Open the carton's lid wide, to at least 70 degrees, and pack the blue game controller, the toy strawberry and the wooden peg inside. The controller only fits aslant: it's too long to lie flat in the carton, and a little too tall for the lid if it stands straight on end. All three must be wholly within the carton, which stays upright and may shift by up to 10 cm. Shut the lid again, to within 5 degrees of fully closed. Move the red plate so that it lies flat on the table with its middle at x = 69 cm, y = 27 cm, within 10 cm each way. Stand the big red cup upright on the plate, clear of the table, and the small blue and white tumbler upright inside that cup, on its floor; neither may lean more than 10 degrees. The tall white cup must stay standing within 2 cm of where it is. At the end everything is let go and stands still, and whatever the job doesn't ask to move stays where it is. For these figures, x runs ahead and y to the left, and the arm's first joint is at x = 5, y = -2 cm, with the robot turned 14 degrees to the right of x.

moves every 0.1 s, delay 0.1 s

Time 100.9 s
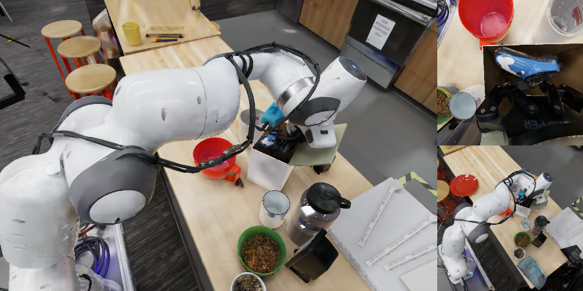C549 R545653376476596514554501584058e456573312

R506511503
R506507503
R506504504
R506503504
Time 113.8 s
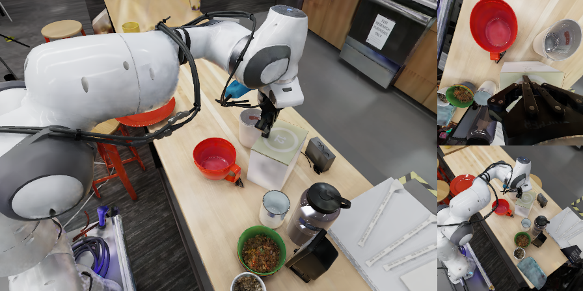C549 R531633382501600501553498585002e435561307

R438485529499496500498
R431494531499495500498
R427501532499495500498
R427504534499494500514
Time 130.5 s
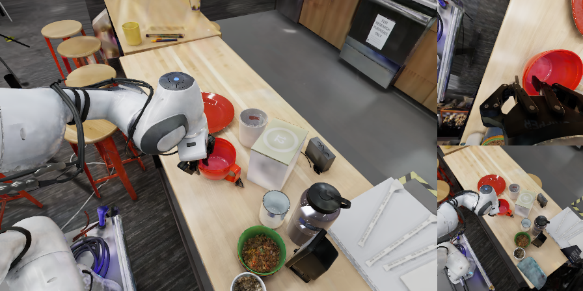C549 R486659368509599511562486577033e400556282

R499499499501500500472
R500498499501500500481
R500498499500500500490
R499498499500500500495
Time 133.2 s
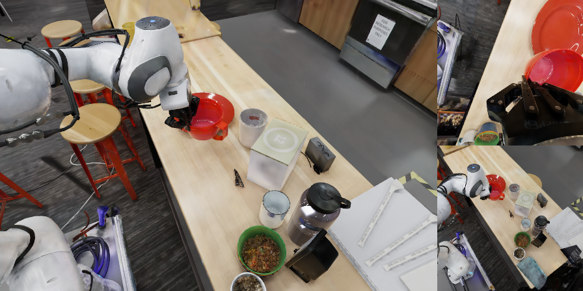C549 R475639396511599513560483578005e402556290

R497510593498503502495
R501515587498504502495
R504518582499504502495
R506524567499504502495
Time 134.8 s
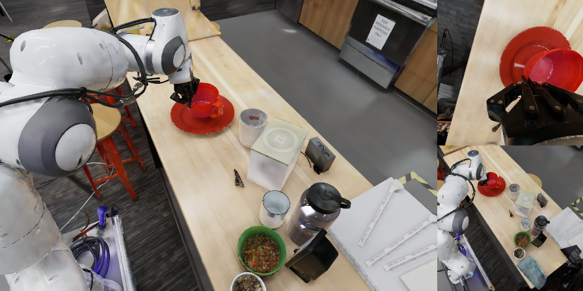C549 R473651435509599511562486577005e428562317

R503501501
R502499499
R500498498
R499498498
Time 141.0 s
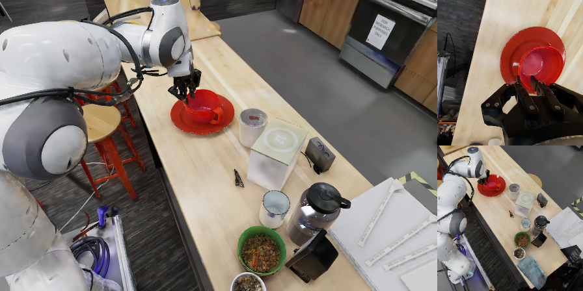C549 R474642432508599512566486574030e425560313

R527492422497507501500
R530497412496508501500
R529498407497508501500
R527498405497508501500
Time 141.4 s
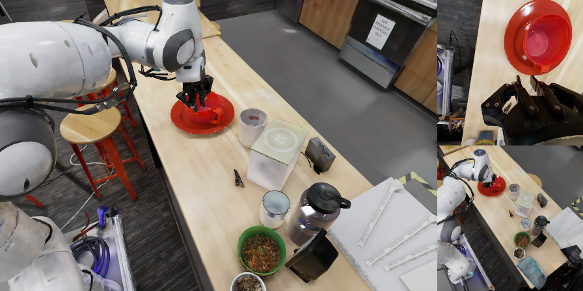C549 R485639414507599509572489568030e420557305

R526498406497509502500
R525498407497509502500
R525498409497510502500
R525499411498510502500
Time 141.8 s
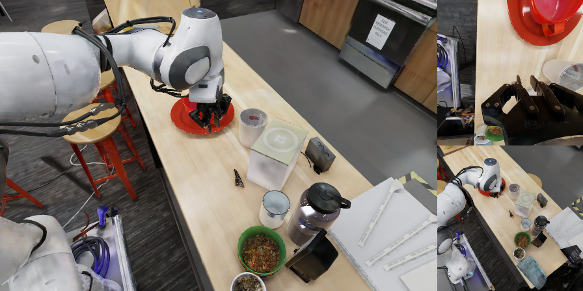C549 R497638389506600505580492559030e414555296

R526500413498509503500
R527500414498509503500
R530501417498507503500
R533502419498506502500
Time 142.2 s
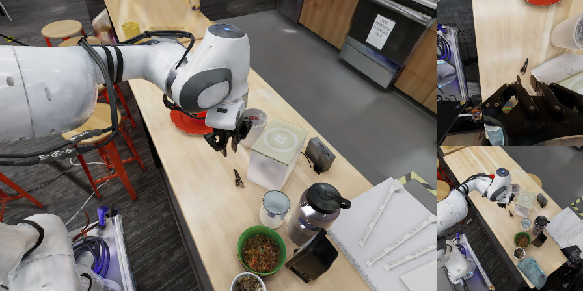C549 R508637364504600503587495549030e411555291

R536504423498506502500
R539506426498506502500
R536513438497504502500
R534520449497503502500
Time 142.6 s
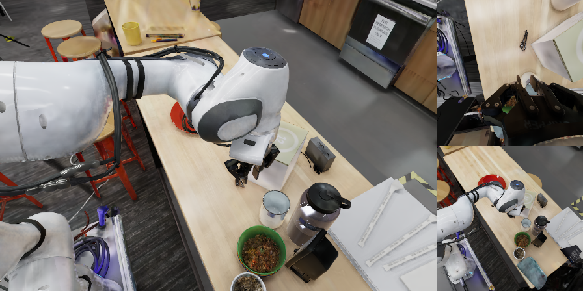C549 R521637342502600503592497540030e412555290

R526522468497500502500
R521522481
R514515491498497499500
R509508495498497499500
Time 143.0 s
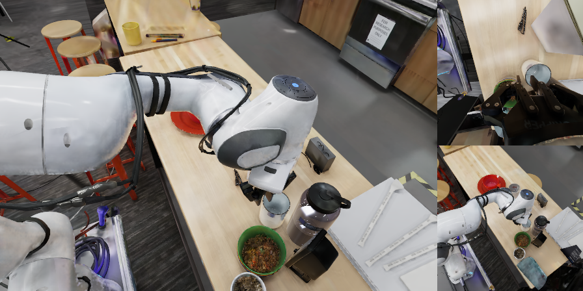C549 R528644332499600502593500537030e417555290

R505502495498497498500
R504499495498497498500
R503499494498497498500
R503499495498497498500
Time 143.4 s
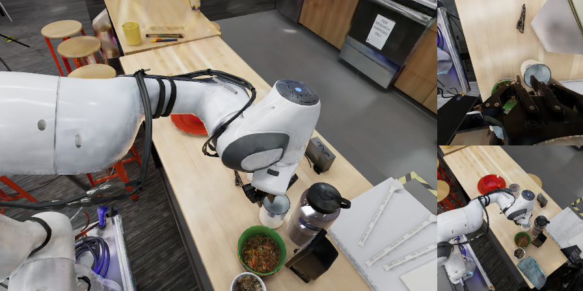C549 R529645332499600501593500537030e419555291

R502499496
R501500497
R500500498
R499500498
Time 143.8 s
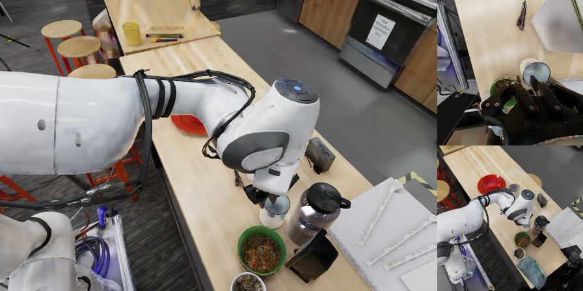C549 R530645331501600500592499539030e419555291

R499500499
hold
hold
hold
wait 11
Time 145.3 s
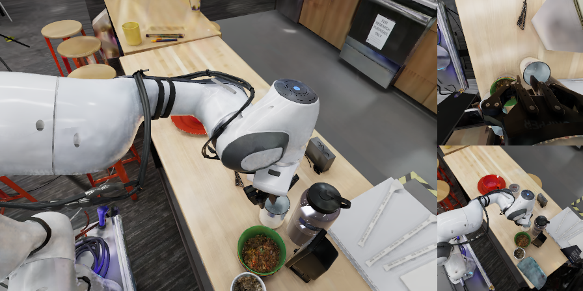C549 R530645331501600500592499539030e418555291

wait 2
R500507500
R500515501
R501520501
R501521501
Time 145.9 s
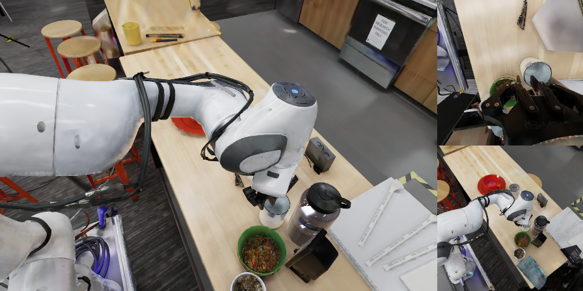C549 R529647331501600500592499539030e418555291

R502519502
R503517502
R504513503
R505512503
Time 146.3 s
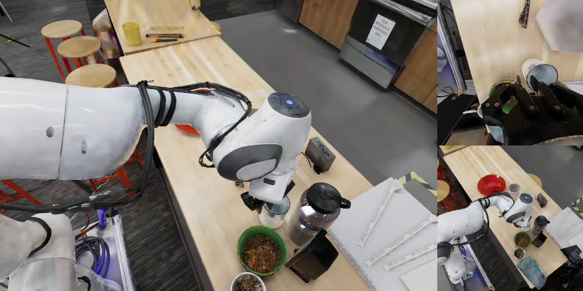C549 R529652330502600500592498539030e419555291

R505512503
R505513503
R505513503
R505510503
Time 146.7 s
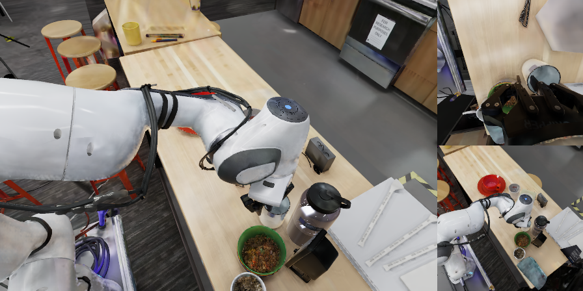C549 R529654331502600500592498539030e419555291

R504507503
R504505503
R504504503
R504504502
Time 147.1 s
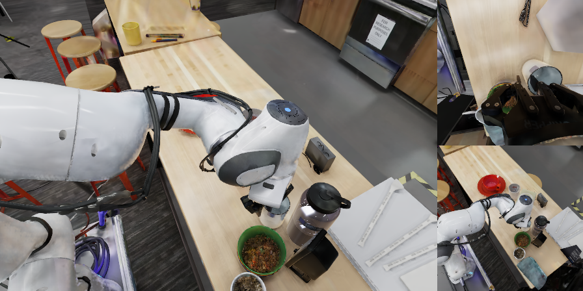C549 R529655331502600500592498539030e420555292

R504504502
R504503502500501501470
R504502502500501501470
R504500502500501501474
R504498502501501501483
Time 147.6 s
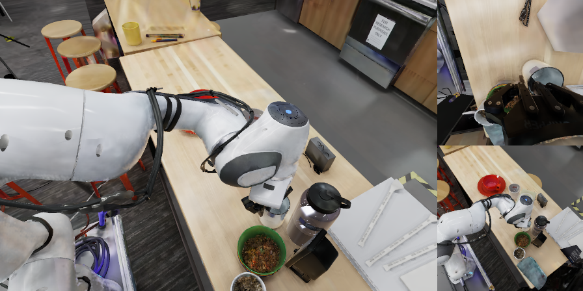C549 R529657331501600500592499539013e421556292

R502498502501501501492
R500499501500501501494
R499499501500500501495
R498499501500500501495
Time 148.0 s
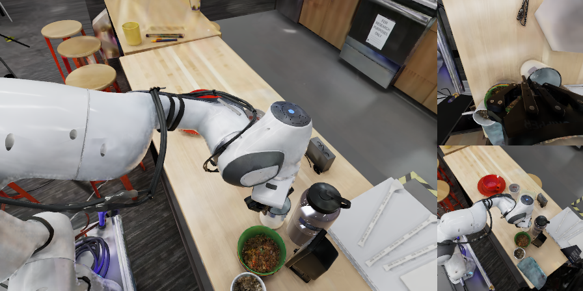C549 R531656331501600500592499539006e422556292

R498499500
R498499500
R498499500
R498499500
R498499500
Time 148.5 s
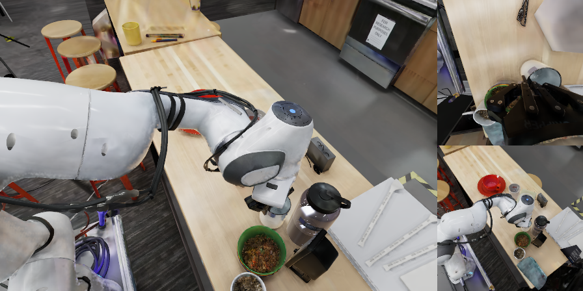C549 R530656331501600500592499539006e422556292

hold
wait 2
R497488501
R495477501
R488463506
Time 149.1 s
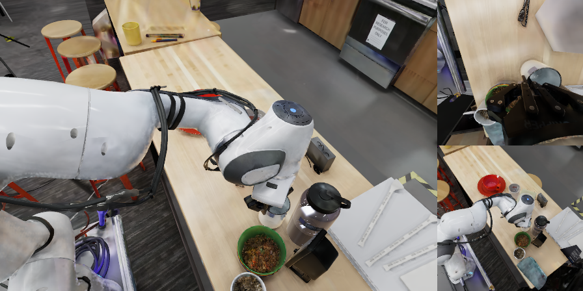C549 R530656331500600500592501539006e421556292

R481452511
R468452522501499498495
R457456531501498498495
R446462542501496498495
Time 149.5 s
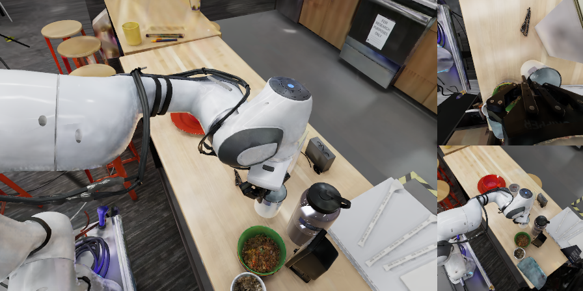C549 R523643337499600500591501541006e416555291

R440467550500496498495
R441473557500496498495
R445478562500497497495
R453483567500497498495
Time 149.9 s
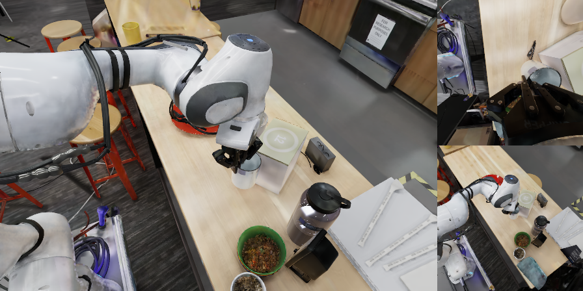C549 R508634352499600500589501546006e408555290

R460485570501497498495
R468487574501498499495
R475488578501498499495
R480491582500498500495
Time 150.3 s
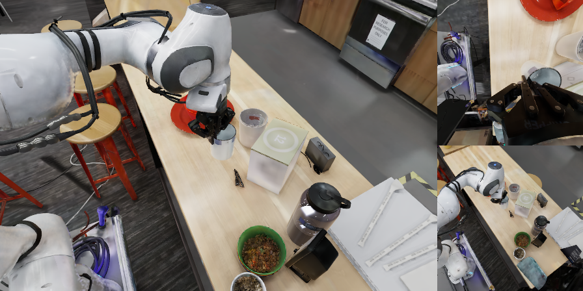C549 R494630374501600500586499551006e407555292

R484493586
R486494588500498501495
R489495588
R490495589499498499495
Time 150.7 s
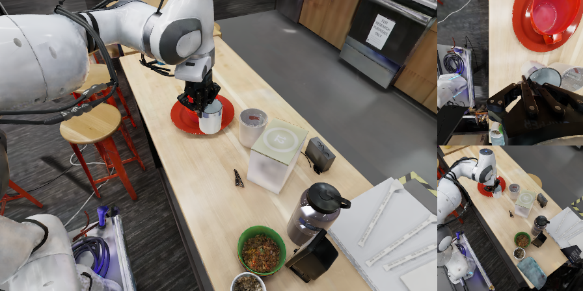C549 R485628399500600502584499554006e415556300

R490494590498498499495
R490494588499498499495
R490494587
R494499574500499499495
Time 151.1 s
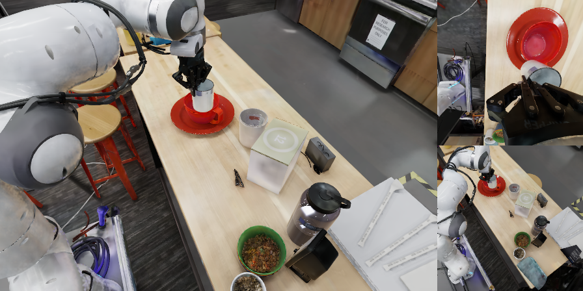C549 R479626423500600501582500558006e428561314

R496504563
R501510545
R503514531
R504509518
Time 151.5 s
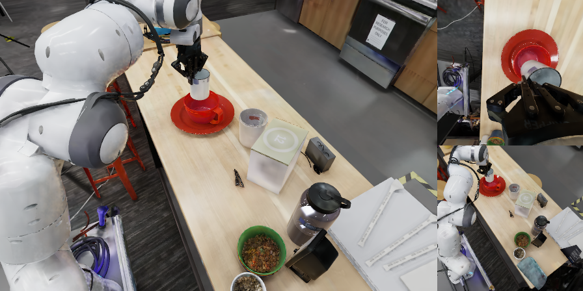C549 R476628439498600501580501559006e436568326

R504503511500501497495
R503498508500501496495
R502496507500501496495
R501496506500501496495
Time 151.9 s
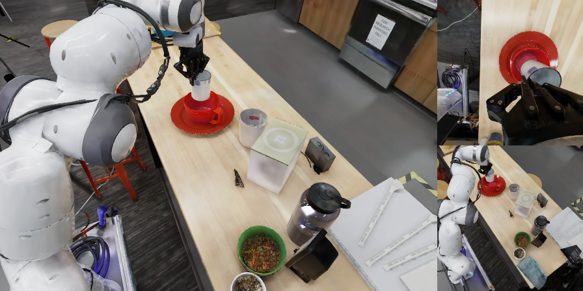C549 R477631441497600500581502559006e438571328

R501498506500501496495
R501499505
R501500503
R502501502
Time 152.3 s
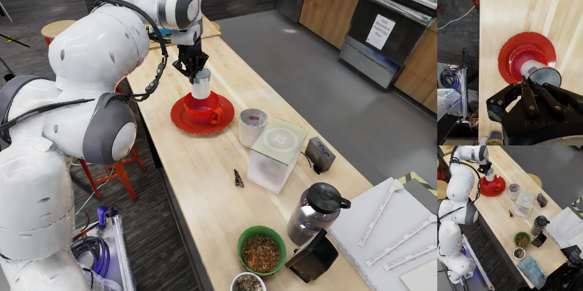C549 R476630442500600500581500559006e437571329

R503501500
R502500500
hold
hold
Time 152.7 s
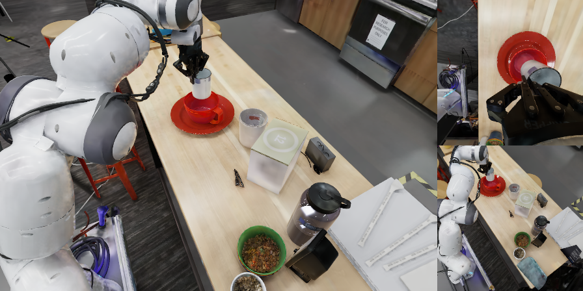C549 R477630442501600500581499558006e437571329

hold
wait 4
R500512499
R500523499
R500537498
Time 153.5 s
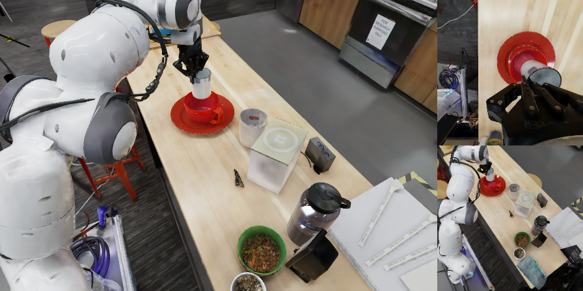C549 R477631442501600500581499558006e437571330

R499545497
R498540496
R498535495
R498528495
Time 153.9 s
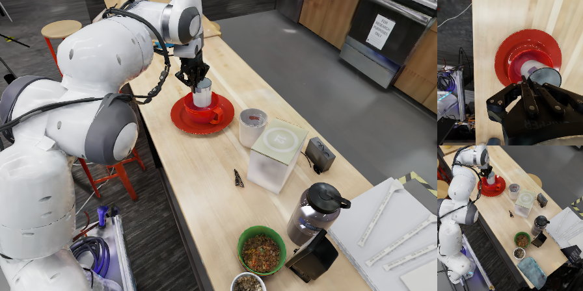C549 R477643443501600500581500559006e438571330

R498521495
R499519495
R499517495
R499515495
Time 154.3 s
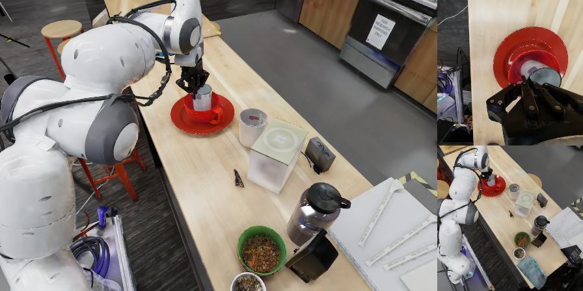C549 R477648443501600500581500559006e438572330

R499512495
R499511496
R499511496
R500512496
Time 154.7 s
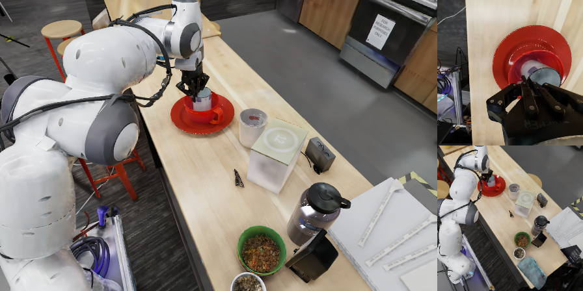C549 R477651443501600500581500559006e438572330

R500513496
R500511496
R500508497
R500506497
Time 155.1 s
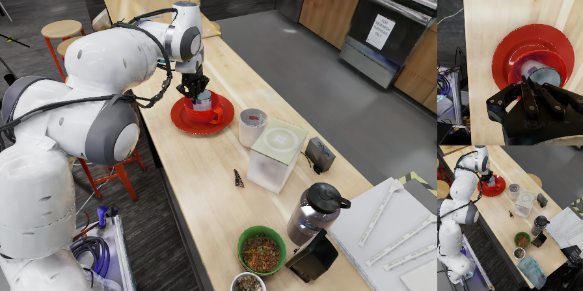C549 R477653442501600500581500559006e438572330

R500504497
R500504497
R500504497
R500503496500501500521
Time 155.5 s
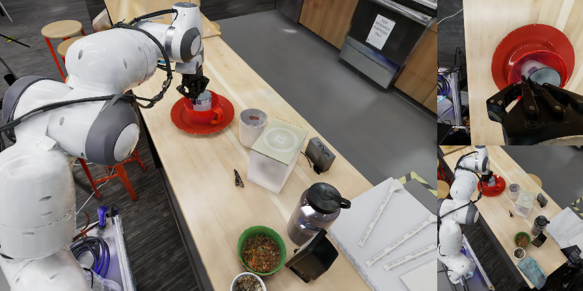C549 R477654443501600500581499559006e438572330

R500501496500501500521
R499499496500500500519
R499499496500500500510
R497500497
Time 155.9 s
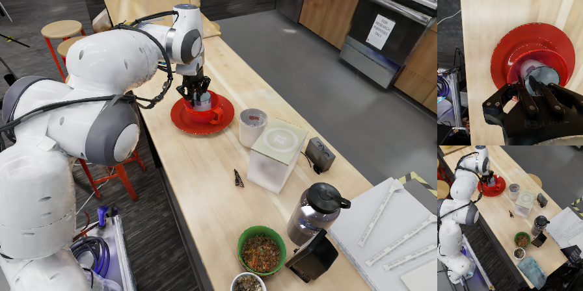C549 R477655442501600500581499558025e439572330

R497500498
R498500499
hold
hold
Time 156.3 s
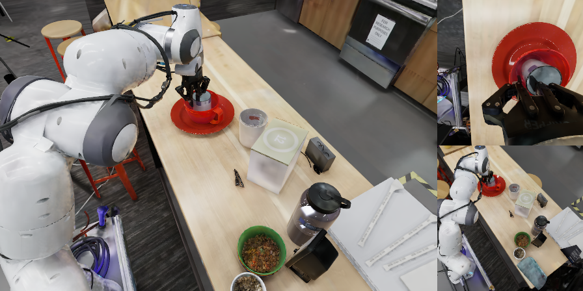C549 R477654442501600500581499559026e438571329

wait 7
R500491501
R500482501
R499466499
R498453498
R493445489
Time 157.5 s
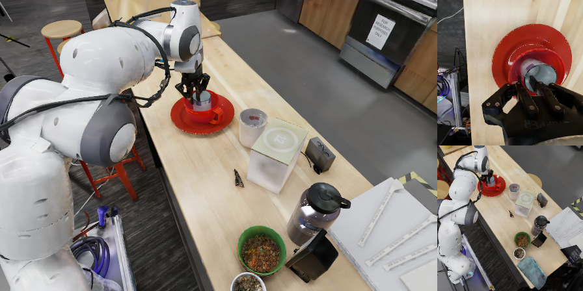C549 R477650442502600501581498558026e437570328

R489442483
R486449477
R485456474499499502500
R487468477498498502540
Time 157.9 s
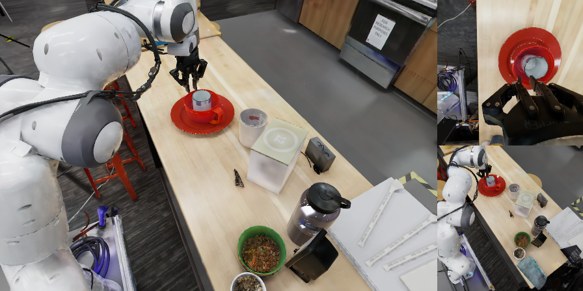C549 R475634438503600502582497557026e434567324

R489479479498498503540
R492490484498497503540
R495498489498497503540
R497501492498497502540
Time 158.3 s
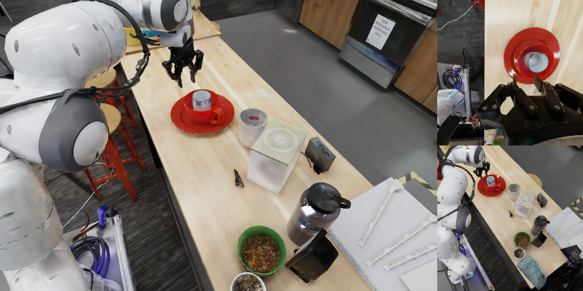C549 R472626434503600502583497556055e430564320

R498501493498497502533
R498500494498497502525
R498499494499497502516
R498499495499497502508
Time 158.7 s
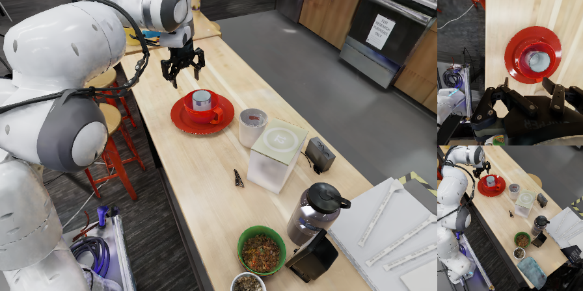C549 R472627433502600501582498557085e430564320

R499499497
R499499498
hold
hold
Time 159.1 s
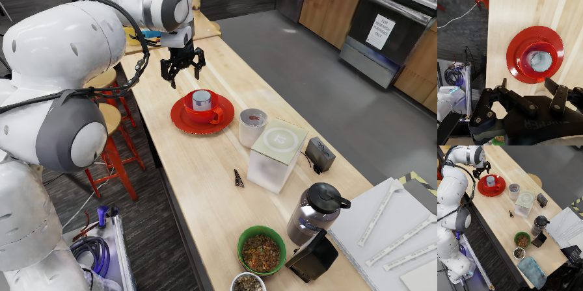C549 R472627432501600500581499559088e430564320

hold
hold
hold
hold
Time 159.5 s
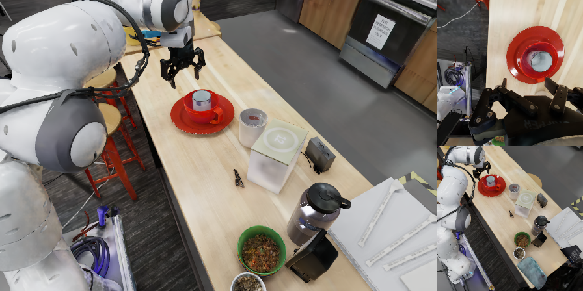C549 R472627432501600500581499559088e430564320

hold
hold
hold
hold
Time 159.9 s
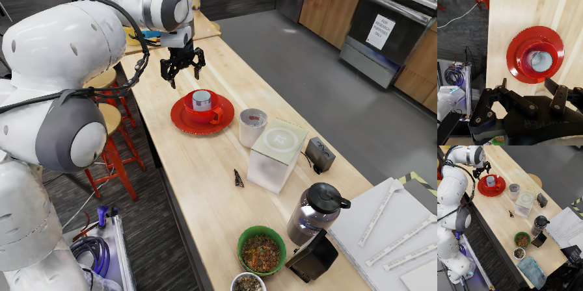C549 R472627432501600500581499559088e430564320

hold
hold
hold
hold
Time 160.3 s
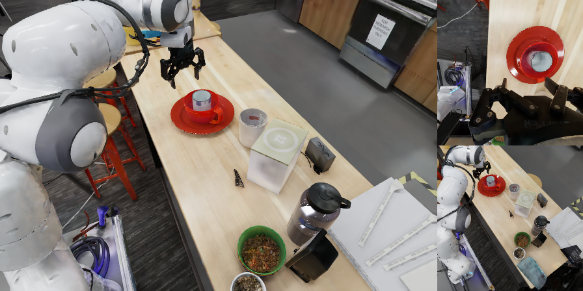C549 R472627432501600500581499559088e430564320

done
